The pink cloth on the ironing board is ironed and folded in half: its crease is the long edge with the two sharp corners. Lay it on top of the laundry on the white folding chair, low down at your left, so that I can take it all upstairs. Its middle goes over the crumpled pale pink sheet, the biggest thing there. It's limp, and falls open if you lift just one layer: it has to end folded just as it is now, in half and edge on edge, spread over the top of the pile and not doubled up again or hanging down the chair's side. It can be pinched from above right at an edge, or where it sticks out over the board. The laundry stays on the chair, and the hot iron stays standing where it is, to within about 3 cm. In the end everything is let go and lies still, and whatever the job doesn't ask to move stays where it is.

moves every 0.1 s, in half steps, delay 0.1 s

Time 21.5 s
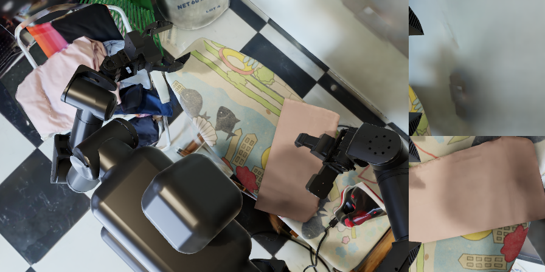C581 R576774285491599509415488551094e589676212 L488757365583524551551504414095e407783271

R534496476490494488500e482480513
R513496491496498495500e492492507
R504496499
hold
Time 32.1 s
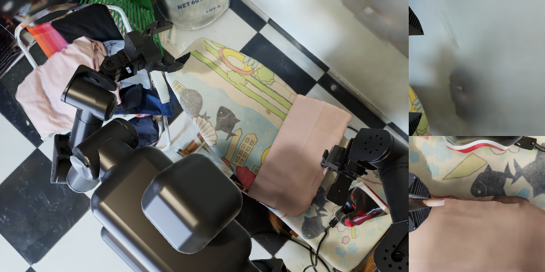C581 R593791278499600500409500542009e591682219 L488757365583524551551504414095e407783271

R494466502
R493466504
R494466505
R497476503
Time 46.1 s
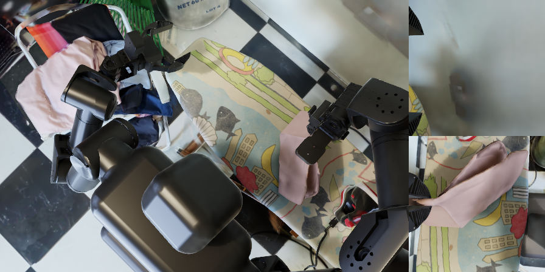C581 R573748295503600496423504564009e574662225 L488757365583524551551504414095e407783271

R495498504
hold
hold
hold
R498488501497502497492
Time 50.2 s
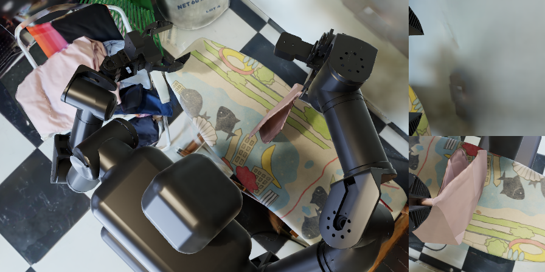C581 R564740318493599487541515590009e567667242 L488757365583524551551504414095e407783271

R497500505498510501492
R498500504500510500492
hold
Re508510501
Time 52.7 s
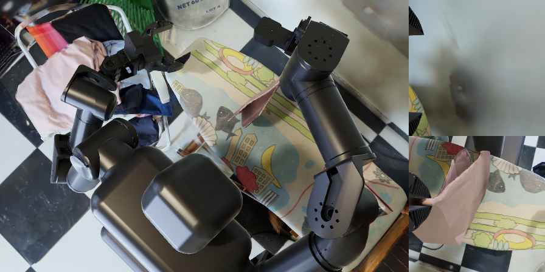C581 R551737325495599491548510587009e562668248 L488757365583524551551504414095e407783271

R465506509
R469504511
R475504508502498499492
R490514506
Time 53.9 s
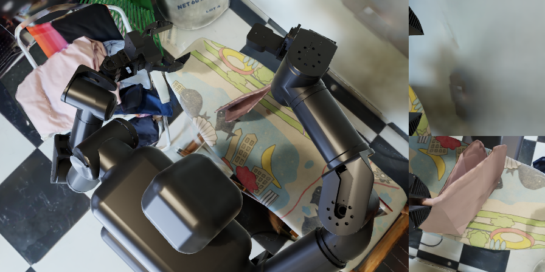C581 R550744325496600493548508587009e567674249 L488757365583524551551504414095e407783271

R522510489e528514486
R528510486502498499492e531516484
R521510484
R518506490
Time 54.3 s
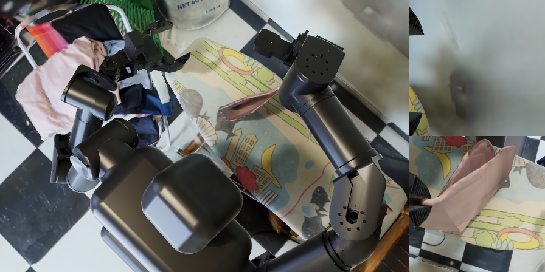C581 R554746322496600494547507588009e571676246 L488757365583524551551504414095e407783271

R519508489
R521510484
R522512483
R524512485
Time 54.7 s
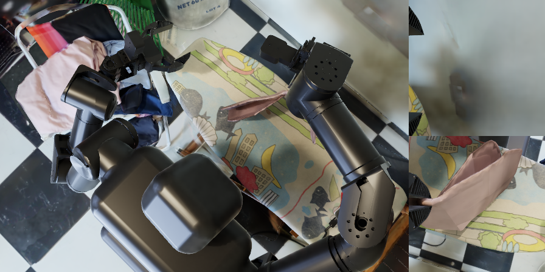C581 R558747320496600494547507588009e575677243 L488757365583524551551504414095e407783271

R522512483500498500492
R520512483e525514481
R518512481502496499492e525514481
R513514478
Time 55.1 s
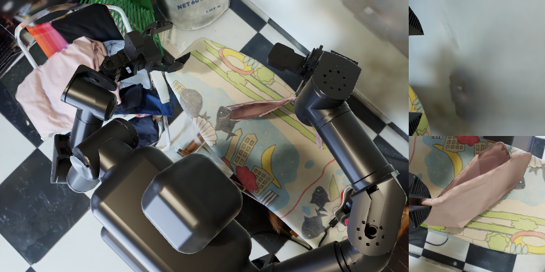C581 R562749317497600494547507588009e578678240 L488757365583524551551504414095e407783271

R516512478
R517512480
R517514480500498500492
R514514477
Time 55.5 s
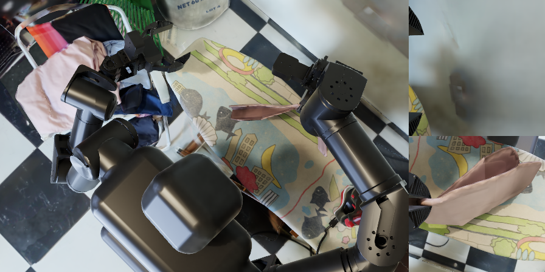C581 R565751312496600494545507589009e582679236 L488757365583524551551504414095e407783271

R513514475500496500492
R513512475
R513512478
R506510476
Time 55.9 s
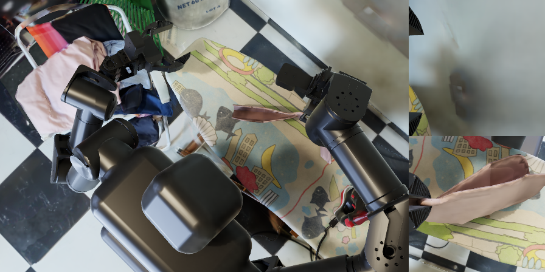C581 R568754307496600494543507590009e586680230 L488757365583524551551504414095e407783271

R500508473
R498508470500498500492
R496508471
R495508470
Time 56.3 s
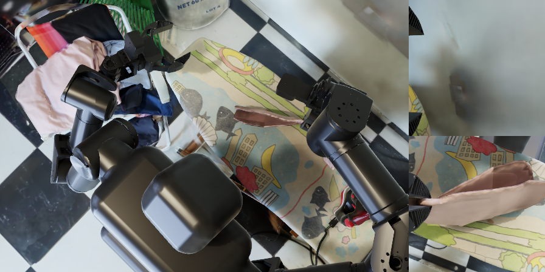C581 R568755302496600495543506590009e588680226 L488757365583524551551504414095e407783271

R491510471
R489512475
R487512476
R489512478
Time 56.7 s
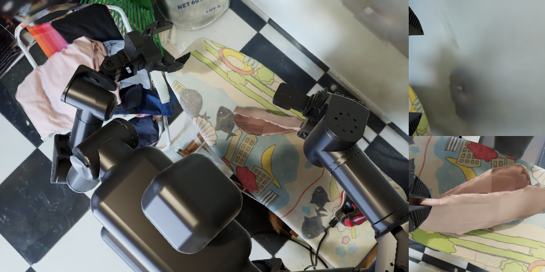C581 R566756297496600495542506590009e589680223 L488757365583524551551504414095e407783271

R491512481
R493512482499498498492
R494510487
R494510490
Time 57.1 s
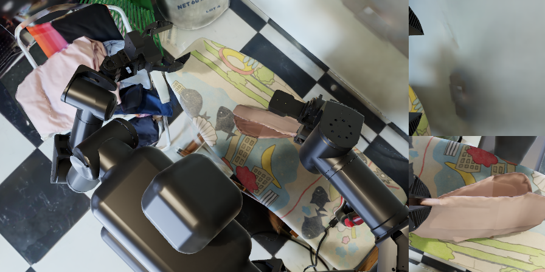C581 R564758293497600495541506591009e590680221 L488757365583524551551504414095e407783271

R495510491
R495512488
R496512490
R495512491
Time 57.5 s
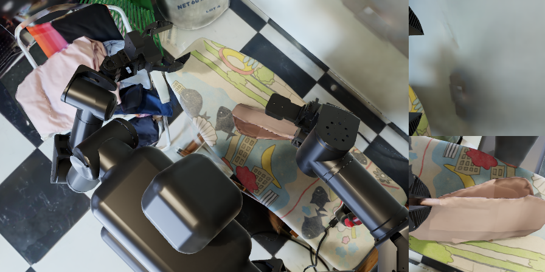C581 R563759292497600495541506591009e590680221 L488757365583524551551504414095e407783271

R495512491
R496512493500502500492
R498512494
R496512493
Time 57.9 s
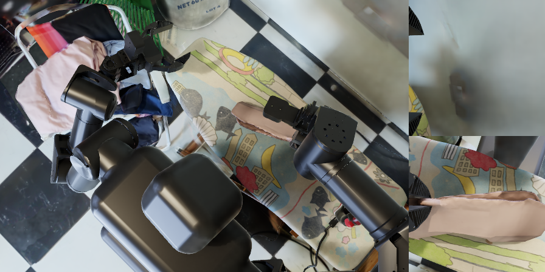C581 R562760291497600495542506591009e590681220 L488757365583524551551504414095e407783271

R496510493
R498508494
R499508496
R499508496502500499492
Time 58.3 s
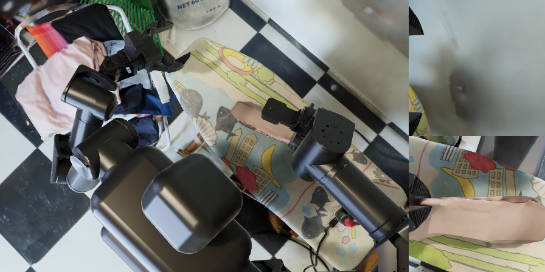C581 R561761290497600495542506591009e590681220 L488757365583524551551504414095e407783271

R498506494
R496504495
R495504497
R495504497
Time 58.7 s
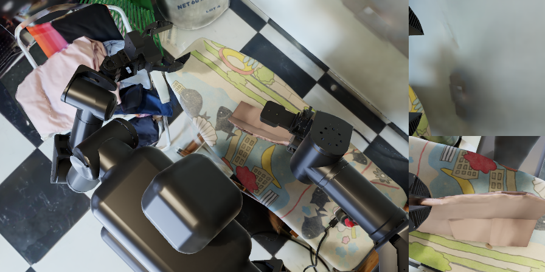C581 R560762288498600495542505591009e591682220 L488757365583524551551504414095e407783271

R497504497
hold
hold
hold
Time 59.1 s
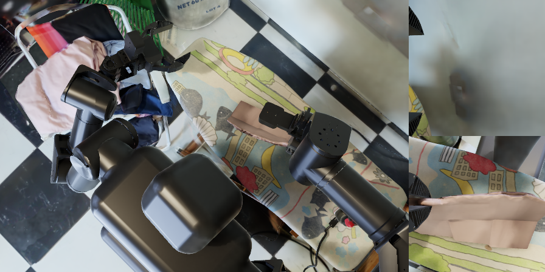C581 R560763288498600495542505591009e591682220 L488757365583524551551504414095e407783271

hold
R495510497
R488518492
R482522489501500502492
R481522487
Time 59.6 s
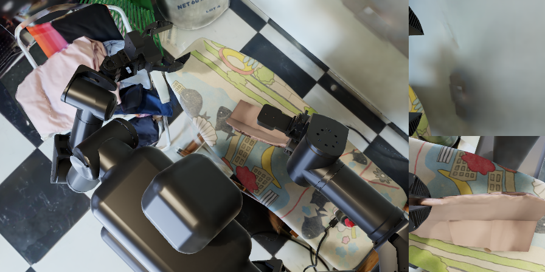C581 R558765287497600496542505590009e591684220 L488757365583524551551504414095e407783271

R483522486502500499492
R486516491
R485516492
R483522493
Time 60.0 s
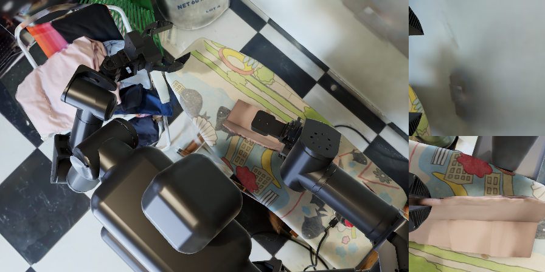C581 R556769285498600497543504590009e592686221 L488757365583524551551504414095e407783271

R482524492500500500492e496502511
R482524492e495498512
R485522492502502499492
R489518494
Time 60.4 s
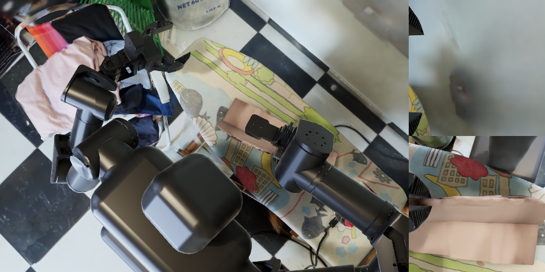C581 R553774283498600497544503590009e592688224 L488757365583524551551504414095e407783271

R485520495
R483522496e493494514
R482526494e489490515
R490522498502502499492
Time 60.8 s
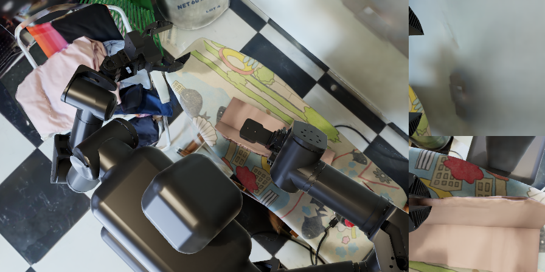C581 R549779282498600498544503590009e592690226 L488757365583524551551504414095e407783271

R488524495
R487520498
R487520498e488486516
R485522497502502499492e485480516
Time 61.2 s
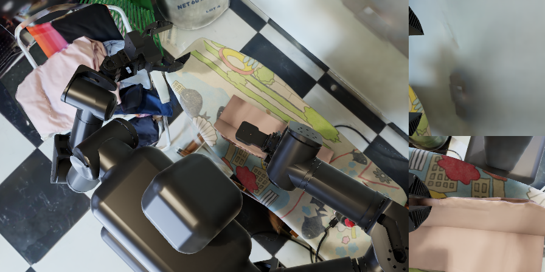C581 R548782281498600498545503589009e592691228 L488757365583524551551504414095e407783271

R490522498
R489524499
R487528498
R489522499500502500492e488490516
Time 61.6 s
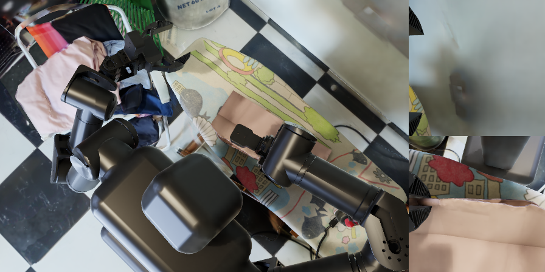C581 R544788280498600499546502589009e590690232 L488757365583524551551504414095e407783271

R489520499e485484516
R493518501500502497492
R492520499
R490520501502502499492
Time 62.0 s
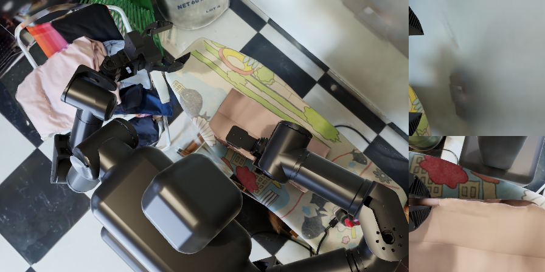C581 R542792280499600499547501588009e588689235 L488757365583524551551504414095e407783271

R490518501
R492516499e489494512
R492514499500502500492e489490512
R494510500
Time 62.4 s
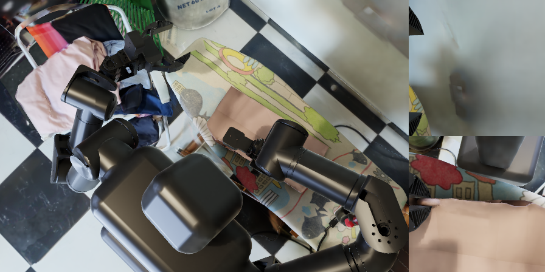C581 R540795279499600500548501587009e587691237 L488757365583524551551504414095e407783271

R494510500
R494510502
R493510501
R493510501500502500492
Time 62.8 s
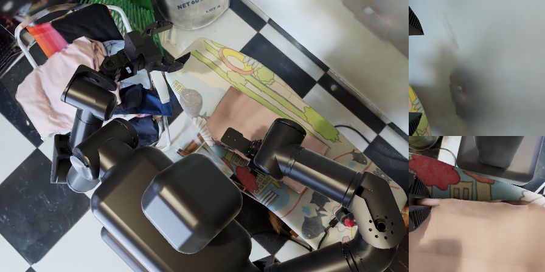C581 R539797279500600500549500587009e586691239 L488757365583524551551504414095e407783271

R493510501
R493508501
R493508501
R493508501
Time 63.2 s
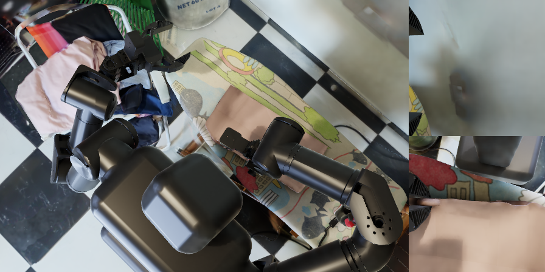C581 R539798279500600500550500587009e586692240 L488757365583524551551504414095e407783271

R493508501501502502492
R492508499
R492508499
R492508499
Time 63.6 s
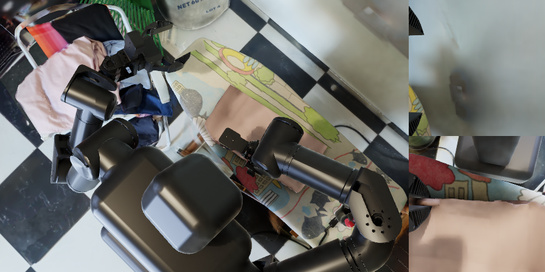C581 R538799280500600501551499586009e586692241 L488757365583524551551504414095e407783271

R490510501
R489510499
R487510501
R487508501
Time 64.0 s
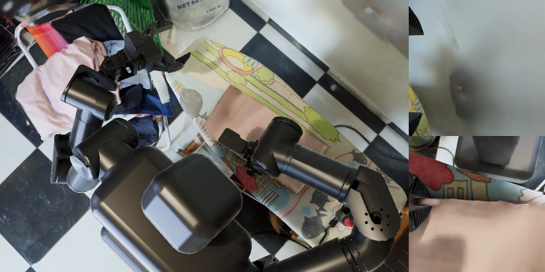C581 R538800279501600501551499586009e585693241 L488757365583524551551504414095e407783271

R487506501
R489504499
R490504501
R490504501
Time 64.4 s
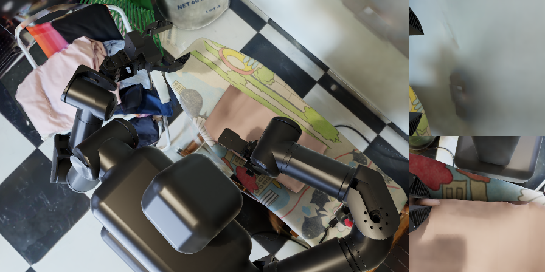C581 R538801279501600501551499586009e585693242 L488757365583524551551504414095e407783271

R490504501
R490504501
R490504501
R490504501
R490504501
R490504501
R490504501
R490504501
R490504501
R490502501500502503540
R490502501500502503540
R497502500500500500537
R500502500500500500519
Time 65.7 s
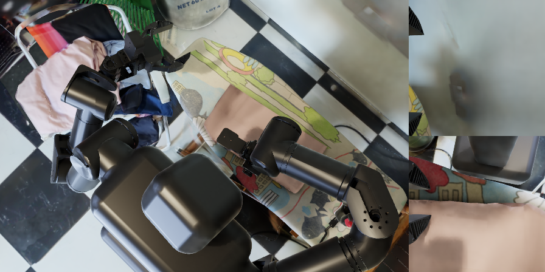C581 R536801279499600501551500586040e585694242 L488757365583524551551504414095e407783271

R500500500500500500507
hold
hold
hold
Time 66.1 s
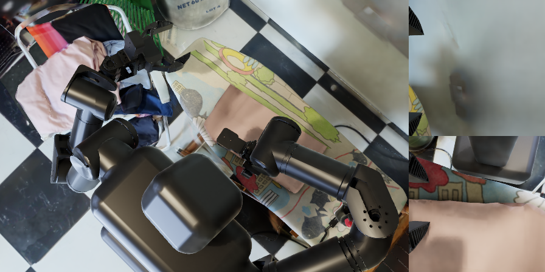C581 R536801280499600501551500586052e585694242 L488757365583524551551504414095e407783271

hold
R500488500
R499476498
R499468498
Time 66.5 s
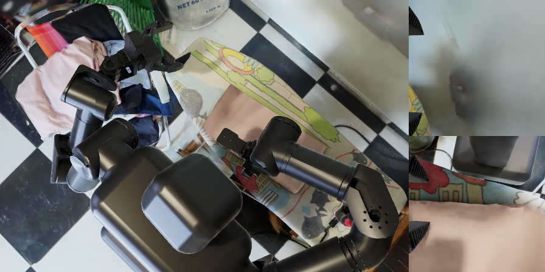C581 R536800279499600500551500586052e585693242 L488757365583524551551504414095e407783271

R500468500
R500468500
R500476500
R500476500
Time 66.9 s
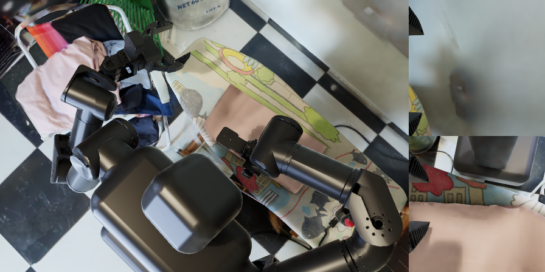C581 R536794279499600500551500586052e584689240 L488757365583524551551504414095e407783271

R502472499
R501468502
R501468502
R501468502e491466484
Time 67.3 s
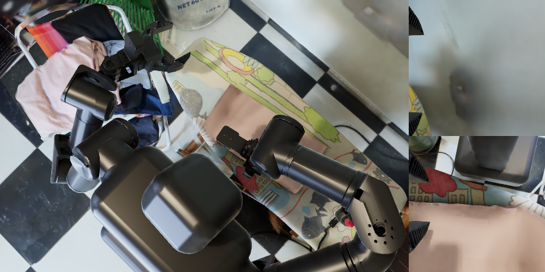C581 R536789279499600500551500586052e584685238 L488757365583524551551504414095e407783271

R503474500e493468485
R507476499503500500500
R509474498
R510470499506500500500
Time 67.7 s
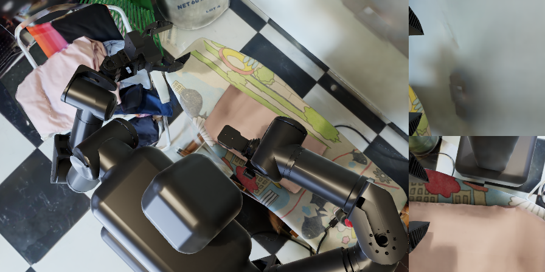C581 R536784278499600500551500586052e583681235 L488757365583524551551504414095e407783271

R510468499
R509470498504498502500
R508472501
R510474496504500502500e500476466
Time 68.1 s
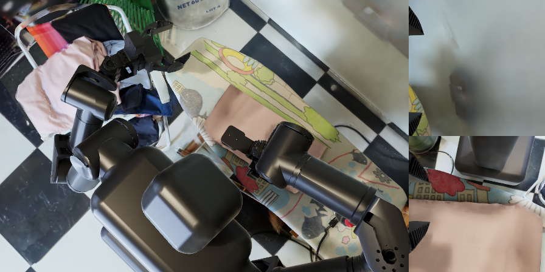C581 R538778278498600503551499586052e585678230 L488757365583524551551504414095e407783271

R513472497507500502500e500474460
R517472496506500500500
R515474495506500500500
R513472497507500502500
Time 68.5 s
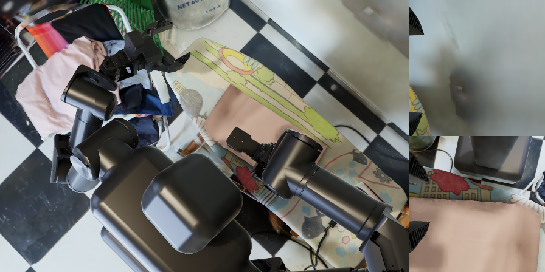C581 R540773277496600506551496586052e586675222 L488757365583524551551504414095e407783271

R515472495507498502500
R510480496
R510482496504500502500
R512478495
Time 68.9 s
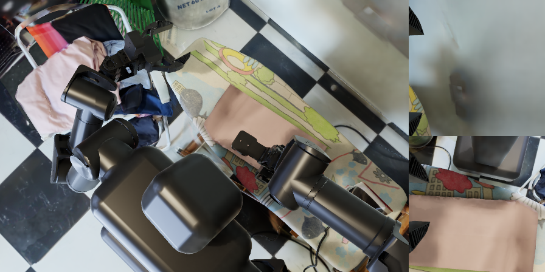C581 R543769276495599510550494586052e588675215 L488757365583524551551504414095e407783271

R516474494507500502500
R516474494507498502500
R515474493507500502500
R515474495508500503500
